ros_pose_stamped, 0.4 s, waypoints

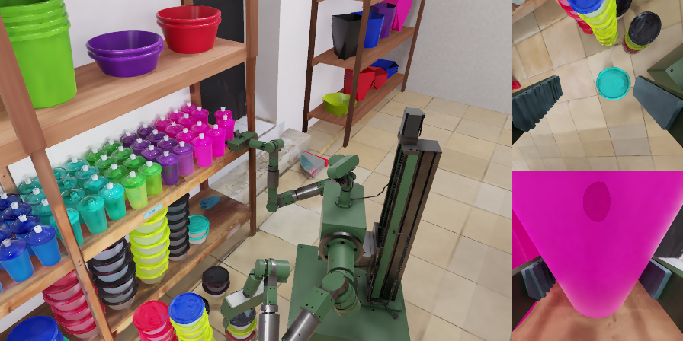R 679 -470 536, 88 -45 -15, -46 -89 -1, 73. L 416 470 385, 28 -1 -96, -66 -73 -18, 86. Base. Head -33 28. Camera 209 1240 1535, 15 -81 -56, -98 -18 0
right_pose: {position: {x: 0.6793, y: -0.4702, z: 0.5359}, orientation: {x: 0.735, y: -0.182, z: 0.635, w: 0.152}}
right_gripper: {position: 0.0733}
left_pose: {position: {x: 0.4161, y: 0.4697, z: 0.3846}, orientation: {x: -0.920, y: 0.365, z: -0.133, w: 0.045}}
left_gripper: {position: 0.0859}
base: {forward: 0.0000, left: 0.0000, turn_left: 0.000}
head: {pan: -0.575, tilt: 0.488}

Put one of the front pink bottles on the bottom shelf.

right_pose: {position: {x: 0.6467, y: -0.4577, z: 0.5493}, orientation: {x: 0.733, y: -0.184, z: 0.637, w: 0.152}}
right_gripper: {position: 0.0322}
left_pose: {position: {x: 0.4163, y: 0.4695, z: 0.3847}, orientation: {x: -0.920, y: 0.365, z: -0.133, w: 0.045}}
base: {forward: 0.0001, left: 0.0000, turn_left: 0.000}
